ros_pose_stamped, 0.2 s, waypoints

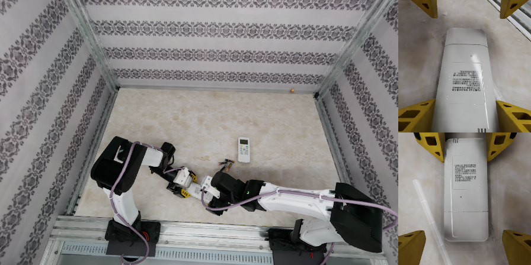R 135 4 51, 18 45 -87, 93 -37 0, 73. L 176 97 13, -31 -79 -53, -93 37 -1, 53. Camera -88 45 872, 53 3 -85, 5 -100 -1
right_pose: {position: {x: 0.1350, y: 0.0036, z: 0.0513}, orientation: {x: -0.801, y: -0.543, z: -0.209, w: 0.140}}
right_gripper: {position: 0.0727}
left_pose: {position: {x: 0.1755, y: 0.0973, z: 0.0129}, orientation: {x: 0.488, y: -0.727, z: 0.273, w: 0.399}}
left_gripper: {position: 0.0530}

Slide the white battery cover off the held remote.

right_pose: {position: {x: 0.1383, y: 0.0066, z: 0.0403}, orientation: {x: -0.802, y: -0.541, z: -0.209, w: 0.142}}
right_gripper: {position: 0.0724}
left_pose: {position: {x: 0.1763, y: 0.0980, z: 0.0082}, orientation: {x: 0.496, y: -0.730, z: 0.258, w: 0.394}}
left_gripper: {position: 0.0382}
